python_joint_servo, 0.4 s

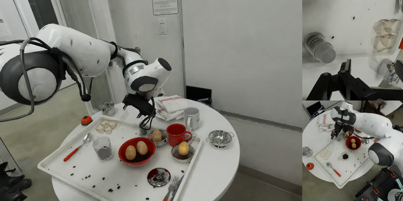R joints -12 67 9 -58 32 112 -42, 741 59 136, -6 62 -78, -30 73 61, 70. Camera 154 -534 620, 70 54 -46, 55 -82 -13
arm.servo_j([-0.212, 1.169, 0.165, -1.010, 0.555, 1.948, -0.725])
arm.gripper.move(0.070)

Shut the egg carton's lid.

arm.servo_j([-0.225, 1.177, 0.182, -1.009, 0.591, 1.921, -0.669])
